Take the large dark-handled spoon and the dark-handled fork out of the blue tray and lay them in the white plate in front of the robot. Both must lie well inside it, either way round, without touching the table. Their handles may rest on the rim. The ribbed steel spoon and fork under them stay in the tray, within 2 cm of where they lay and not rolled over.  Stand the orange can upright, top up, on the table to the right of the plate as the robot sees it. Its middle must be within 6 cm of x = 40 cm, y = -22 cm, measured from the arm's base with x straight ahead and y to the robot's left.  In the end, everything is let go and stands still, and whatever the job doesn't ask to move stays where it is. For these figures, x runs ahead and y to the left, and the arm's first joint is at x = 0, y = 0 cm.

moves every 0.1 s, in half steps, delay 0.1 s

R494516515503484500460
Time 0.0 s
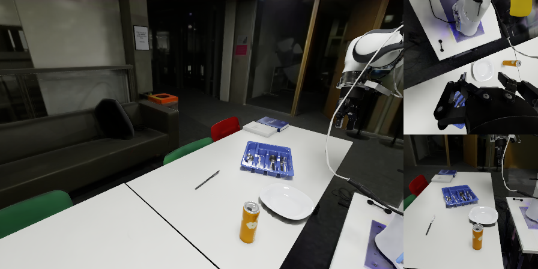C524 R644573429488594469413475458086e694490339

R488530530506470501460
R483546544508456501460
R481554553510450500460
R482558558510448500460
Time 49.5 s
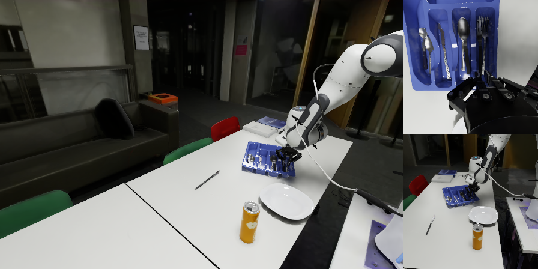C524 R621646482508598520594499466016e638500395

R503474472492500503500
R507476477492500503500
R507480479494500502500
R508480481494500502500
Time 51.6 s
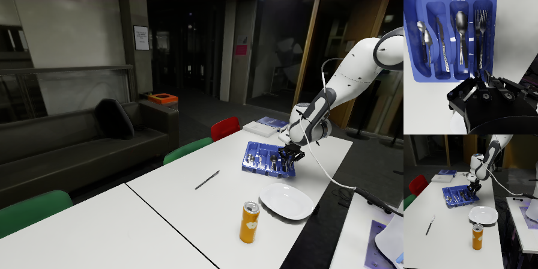C524 R622643477505599516594500467016e643496393

R498500507
R498500504
hold
hold
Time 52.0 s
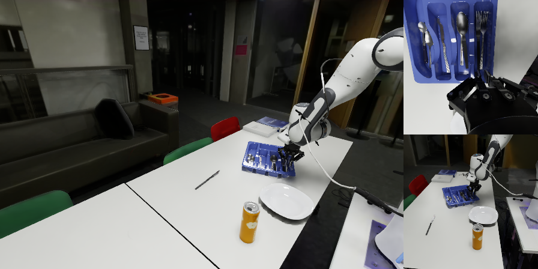C524 R622643478506599516595500467016e643497393

hold
hold
R509504528500500500485
R518510555497500500485
R520510558497500500489
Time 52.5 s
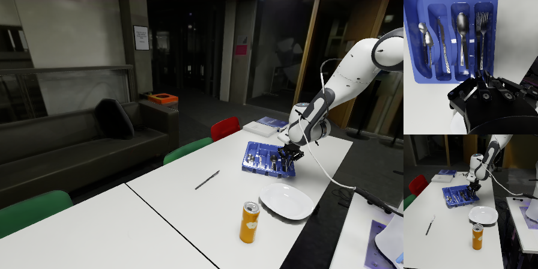C524 R622643480505598516595500467007e643497394

R527516570
R527520576493500501500
R519518559493500501500
R519518566493500501500
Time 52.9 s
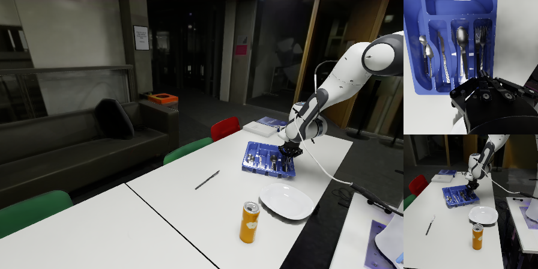C524 R626644490506598517595500467001e642501400

R520520574491498502499
R514516560491498502499
R516516566492500503499
R517516563494500502499e522532551
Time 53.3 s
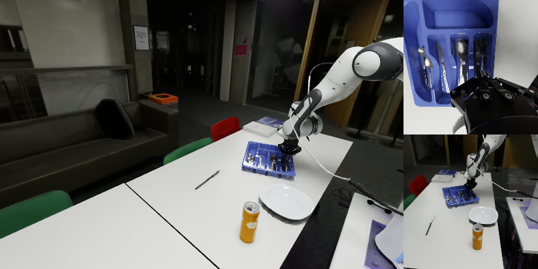C524 R630646500506599515595500468001e643505406

R514516560494500502499e527532550
R511512543493498501499
R513510539493498501499
R508508532494498499499
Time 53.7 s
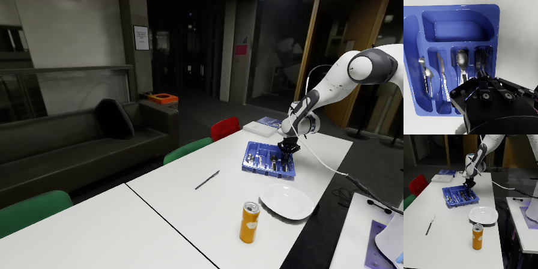C524 R632648508504599514594501467001e645509412

R506506531
R505506526e521516524
R507504522494498499499e526514523
R509504521493500501499
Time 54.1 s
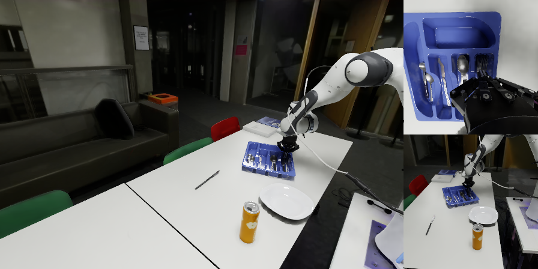C524 R633649512504599514595500468001e646511415

R510502520494502499499
R509502518
R504502515
R501502507
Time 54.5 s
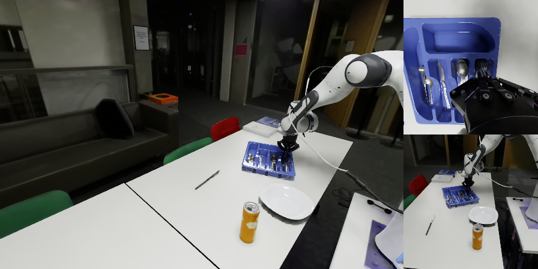C524 R635650516504599513595501468001e649513418

Re515504509
Re515500506
R503498498
R506498498
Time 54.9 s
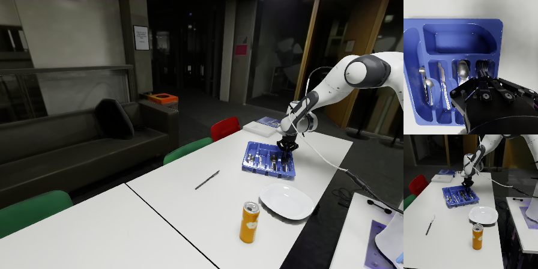C524 R634650517504599513595500469001e649514419

R503496498
R500496497
hold
hold
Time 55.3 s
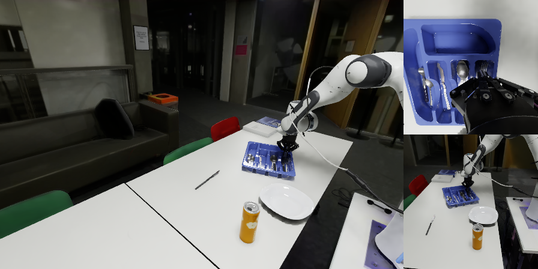C524 R635650516504599512595500468001e650514419

hold
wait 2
R507506512
R510510523
R511514530
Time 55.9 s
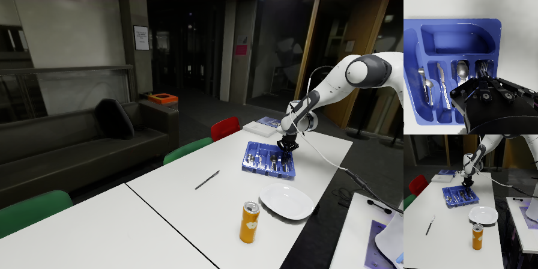C524 R635650517505599511595499468001e650514419

R508522527
R505528522e513526526
R501530517e513526523
R500526513
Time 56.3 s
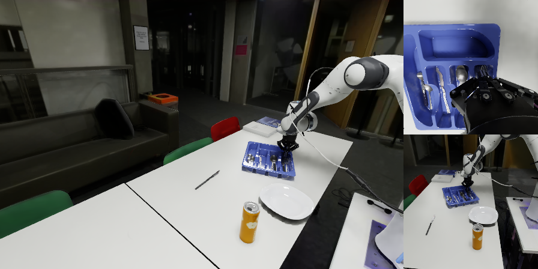C524 R637652519505599511595499467001e651516421

R500524513
R497522510
R496524508
R495520507
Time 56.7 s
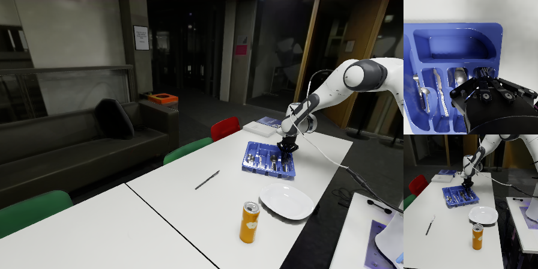C524 R637654520505599510595499468001e653518423

R496514508
R496510508
R497508510
R496506508
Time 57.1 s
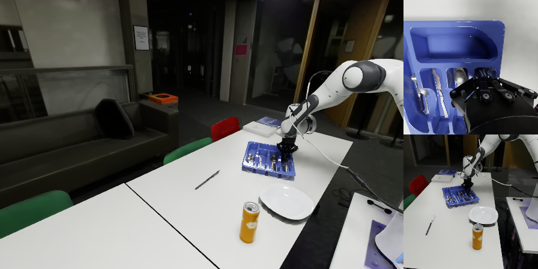C524 R637656520505599510595499468001e653519424

R496508508
R498508507
R498506507
R498504504
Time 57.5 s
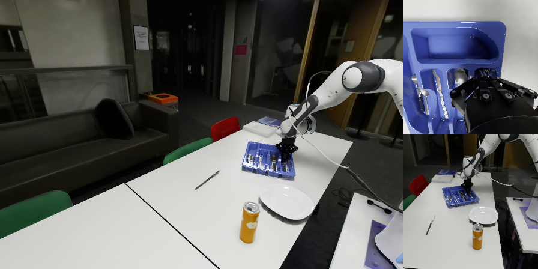C524 R637656521505599511595499468001e652520424

hold
hold
hold
hold
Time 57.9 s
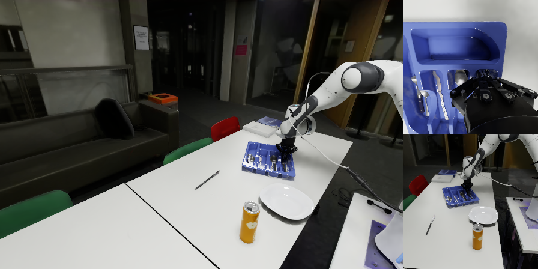C524 R636657521504599511595499468001e652520424

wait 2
R497500500498494501499
R496500501498488501499
R497500500498488501499
R500500500498490501499
R503502500500492500499
hold
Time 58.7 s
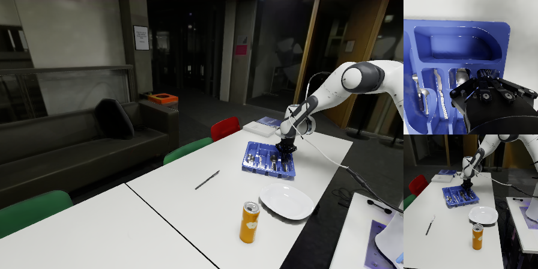C524 R636657521504599512596499471001e653520424

hold
hold
hold
hold
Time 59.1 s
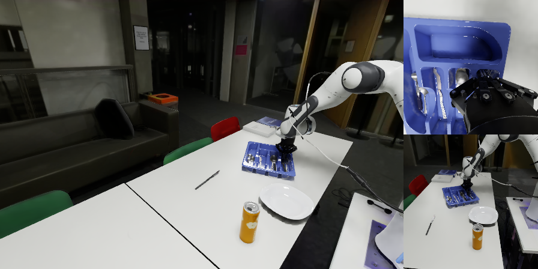C524 R636657521504599512596499473001e653520425

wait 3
R499498498
R499496498
R499494498
R499492498
R499490498
R499486498e516492498
R498476497e521484494
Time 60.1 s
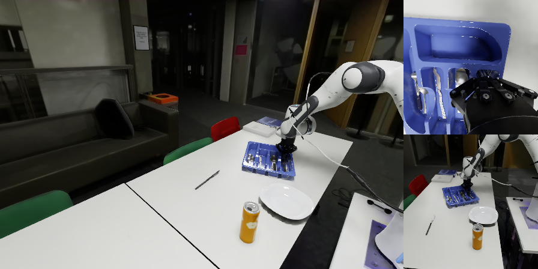C524 R636657521504599512597500474001e653520425

R501466494
R502454483
R501442469
R492448435
